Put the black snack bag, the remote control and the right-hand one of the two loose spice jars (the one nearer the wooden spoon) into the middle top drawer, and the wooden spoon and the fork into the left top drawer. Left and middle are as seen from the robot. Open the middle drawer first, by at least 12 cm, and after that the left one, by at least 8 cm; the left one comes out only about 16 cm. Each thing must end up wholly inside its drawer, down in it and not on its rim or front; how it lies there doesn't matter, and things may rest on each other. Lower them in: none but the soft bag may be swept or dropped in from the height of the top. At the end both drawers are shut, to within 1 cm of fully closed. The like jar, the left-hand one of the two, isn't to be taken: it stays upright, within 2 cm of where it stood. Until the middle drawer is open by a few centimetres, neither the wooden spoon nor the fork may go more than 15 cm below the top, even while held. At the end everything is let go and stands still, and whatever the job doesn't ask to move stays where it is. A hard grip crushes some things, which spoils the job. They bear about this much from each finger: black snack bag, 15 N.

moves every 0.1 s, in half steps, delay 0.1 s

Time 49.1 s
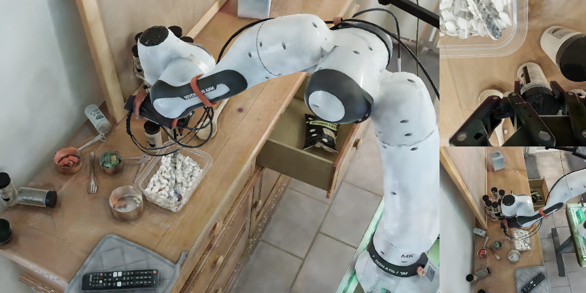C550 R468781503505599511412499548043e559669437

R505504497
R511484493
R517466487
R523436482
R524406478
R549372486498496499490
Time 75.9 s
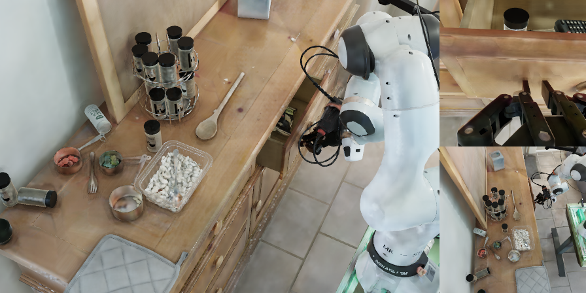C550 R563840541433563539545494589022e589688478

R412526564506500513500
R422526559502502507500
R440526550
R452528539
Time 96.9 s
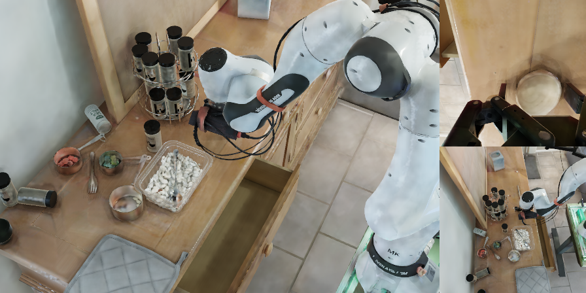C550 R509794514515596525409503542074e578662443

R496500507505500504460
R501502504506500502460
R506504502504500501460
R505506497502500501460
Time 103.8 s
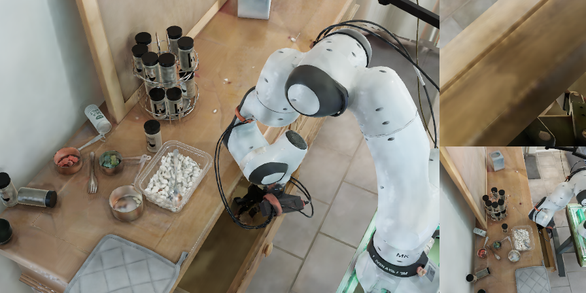C550 R515847470462592490417462459053e553682450

R500498500500500500515
R500498500500500500510
R501478496504492501500
R502458492508484502500
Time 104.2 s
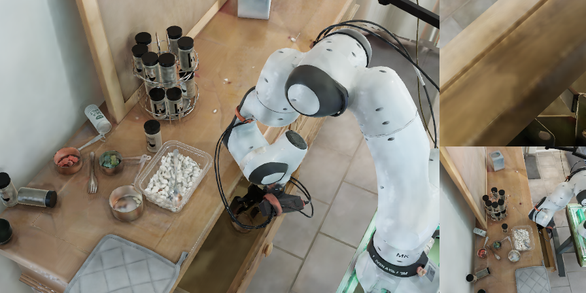C550 R515847470463592490418462458068e553681450

R511424480508470502500
R519394466507456504500
R531372449498460499500
R539358437490472492500
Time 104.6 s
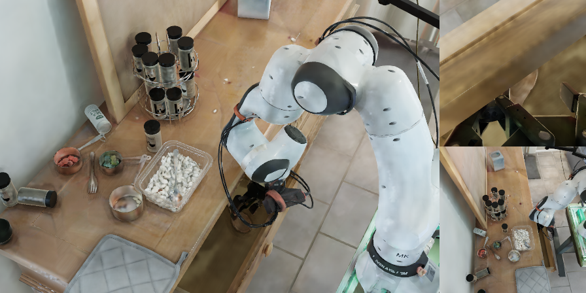C550 R515839469464592487427463442068e558675446

R548340438487486483500
R552328437489494475500
R554312438493498470500e690386347
R558298437497500465500e716402339
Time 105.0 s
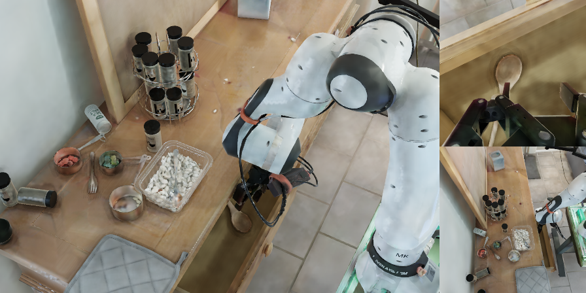C550 R518820466474595482429469437068e573662434

R548288444503488465500e718424340
R544282449509476465500e711446343
R535302457512456470500e675468370
R529330468512442477500e633484400
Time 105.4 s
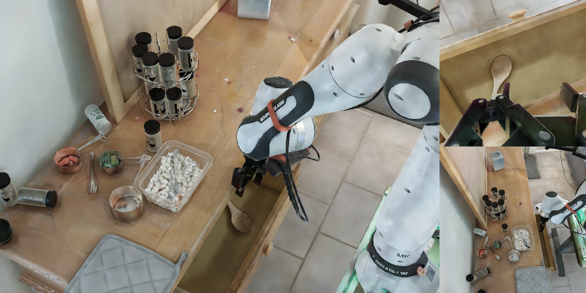C550 R518794463488598483435479427068e592653419

R518370476509432484500
R506406481504426489500
R494432485501422490500
R484444491499418491500
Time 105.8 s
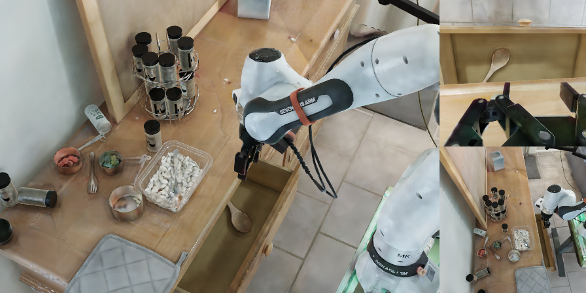C550 R516776461494599487460486409068e604652409

R470452496499418491500
R455458502500418494500
R438468509501418492500
R426476514502418492500
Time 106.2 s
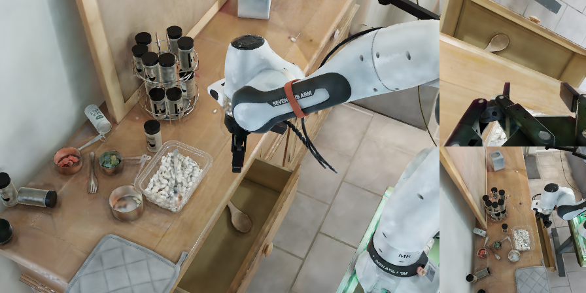C550 R507766461497599489506490401068e602652411

R407486520505418491500
R393492524508418490500
R377502529512418489500
R364508531514418488500
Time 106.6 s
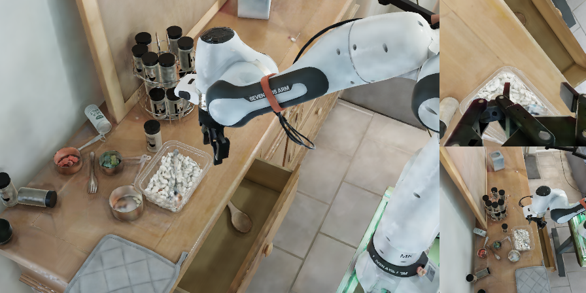C550 R489762464497600495546497411068e591653417

R351512531517418487500
R342514533519418485500
R335514530520420483500
R331514527523420482500
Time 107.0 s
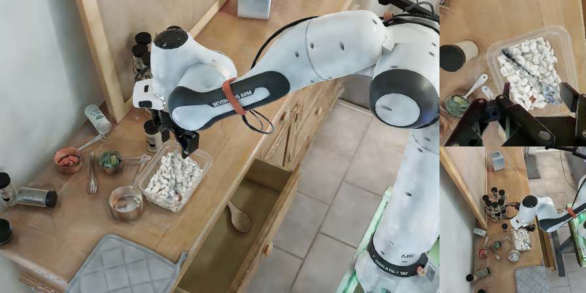C550 R465762468497600505579505439068e574658424

R329514520523424482500
R327514513525428483500
R327522509523432480492
R327528509523434480492
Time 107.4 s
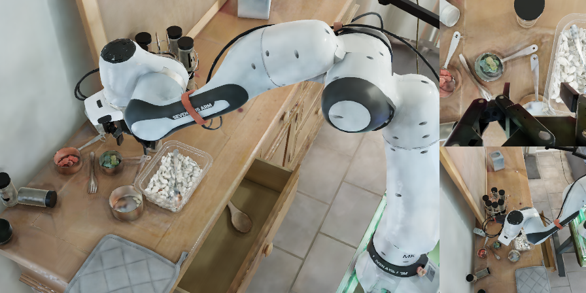C550 R439763468496599515596508475067e555670429

R346538513521444482467
R364546517520452483474
R403544521518466485466
R431536519515476486475
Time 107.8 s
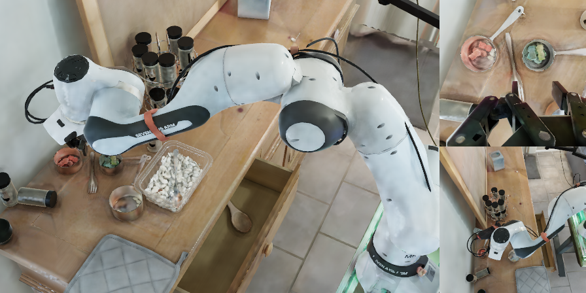C550 R418768468494598521600505504040e540685431

R463520517510488489485
R485506514509494490494
R499498510508500490500
R508494507508502490500
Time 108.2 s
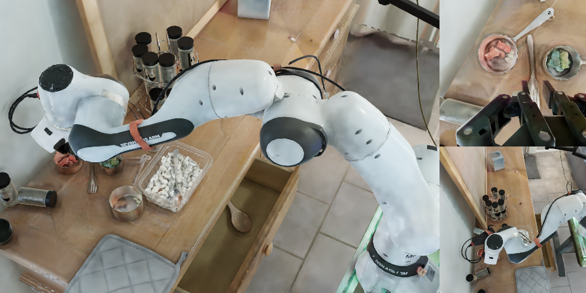C550 R412771469494597523599504510024e534694431

R511496504508502490500
R512498502508502490500
R510502501507502492500
R506502502504502495500
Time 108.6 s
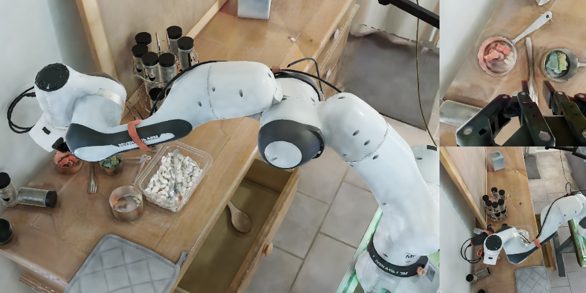C550 R412770469497597524599501510024e533696431

R505502504
R504502506
R503500505
hold
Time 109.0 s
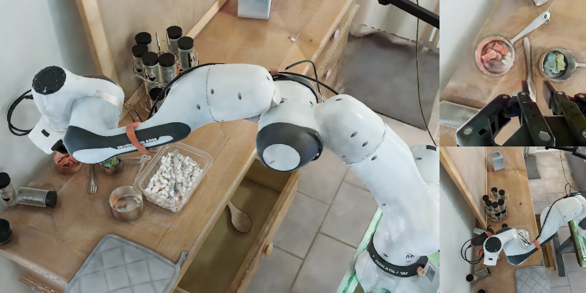C550 R413771470498597525600499510024e532697430

hold
hold
hold
hold
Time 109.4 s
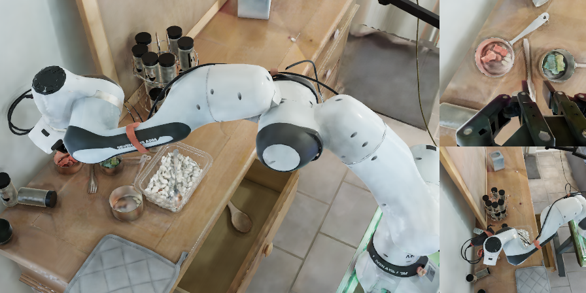C550 R413771470498597526600500509024e532697430

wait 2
R503514499500498500500
R503530497500494500500
R504558493500490500500
R503582490500486500500
R501590496501486503500
